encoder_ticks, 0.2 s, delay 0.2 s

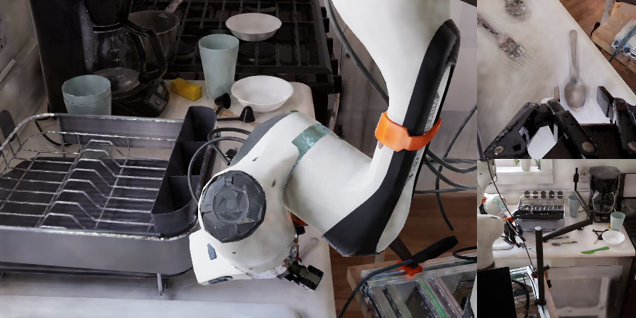R joints -18 -2 -7 -165 -64 137 -9, 221 216 30, 53 -33 -78, -68 -71 -17, 51. Camera -437 420 669, 82 -17 -55, -20 -98 0
1845,2024,1966,173,1318,3602,1948,51

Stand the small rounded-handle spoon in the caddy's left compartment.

1842,2051,1963,186,1301,3613,1970,0
